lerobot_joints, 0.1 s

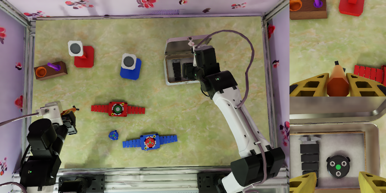R joints 15 120 100 -44 4 11, 496 -187 102, 43 4 -90, 6 -100 -1, 48. L joints 1 64 47 -32 -4 -7, 316 318 167, 65 8 -76, 15 -99 3, 18. Camera 307 20 862, 9 0 -100, -2 -100 0
{"right_j1.pos": 14.9, "right_j2.pos": 120.2, "right_j3.pos": 99.5, "right_j4.pos": -43.7, "right_j5.pos": 4.4, "right_j6.pos": 11.4, "right_grip.pos": 51, "left_j1.pos": 0.9, "left_j2.pos": 64.0, "left_j3.pos": 47.2, "left_j4.pos": -32.3, "left_j5.pos": -3.7, "left_j6.pos": -6.9, "left_grip.pos": 19}

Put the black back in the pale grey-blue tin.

{"right_j1.pos": 14.8, "right_j2.pos": 119.9, "right_j3.pos": 99.5, "right_j4.pos": -43.8, "right_j5.pos": 4.3, "right_j6.pos": 11.4, "right_grip.pos": 50, "left_j1.pos": 0.9, "left_j2.pos": 64.0, "left_j3.pos": 47.2, "left_j4.pos": -32.3, "left_j5.pos": -3.7, "left_j6.pos": -6.9, "left_grip.pos": 3}
